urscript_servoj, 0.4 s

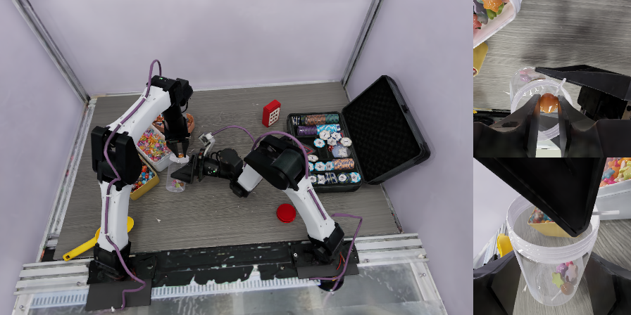R joints 45 130 53 77 -27 44, 289 136 79, 29 96 2, 69 -19 -70, 64. L joints -25 129 121 -87 1 -30, 340 124 114, -9 2 -100, 10 -100 -2, 20. Camera -194 -40 894, 54 -2 -84, -7 -100 -2
servoj([0.7938, 2.2661, 0.9313, 1.3486, -0.4753, 0.7744]) # right
rq_move(76) # right
servoj([-0.4424, 2.2485, 2.1123, -1.5133, 0.0185, -0.5305]) # left
rq_move(199) # left

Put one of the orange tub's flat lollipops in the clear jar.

rq_move(192) # right
servoj([-0.4417, 2.2303, 2.1132, -1.5099, 0.0163, -0.5253]) # left
rq_move(255) # left
